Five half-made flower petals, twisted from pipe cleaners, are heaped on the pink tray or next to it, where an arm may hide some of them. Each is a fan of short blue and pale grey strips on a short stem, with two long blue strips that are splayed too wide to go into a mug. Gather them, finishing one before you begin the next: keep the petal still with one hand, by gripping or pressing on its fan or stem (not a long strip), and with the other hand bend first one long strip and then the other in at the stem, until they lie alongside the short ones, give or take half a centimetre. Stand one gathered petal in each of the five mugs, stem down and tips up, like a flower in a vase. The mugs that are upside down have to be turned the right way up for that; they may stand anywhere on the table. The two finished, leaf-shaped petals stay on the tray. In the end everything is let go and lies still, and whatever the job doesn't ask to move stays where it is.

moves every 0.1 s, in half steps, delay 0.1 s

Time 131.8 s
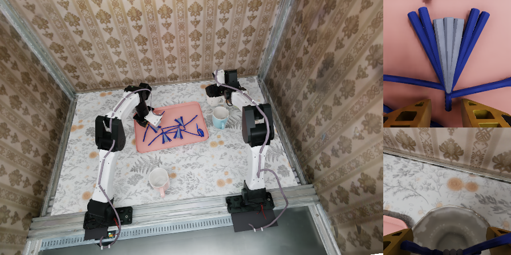C558 R525711450459557571588505547063 L437738411504600497453499412024

L496504502
L496502500
hold
hold
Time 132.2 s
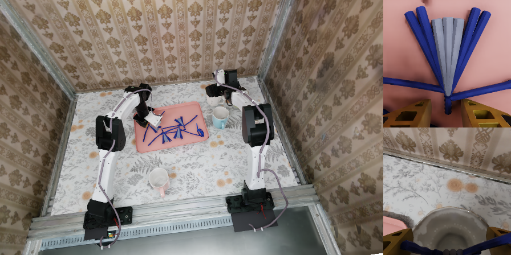C558 R525710450459557571588505547063 L437739411504600497453499412024

hold
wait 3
R500498500500500500514 L500498500498500502476
R500500500500500500509 L500498500500500502476
L500498500500500502493
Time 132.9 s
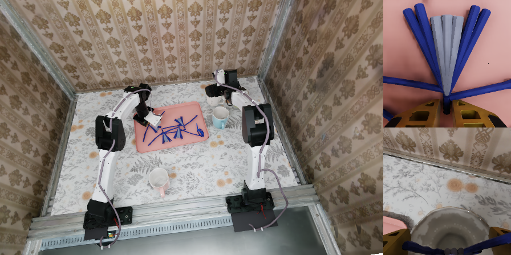C558 R525710450459557571588505547071 L436739411504600497453499412006

hold
hold
hold
hold
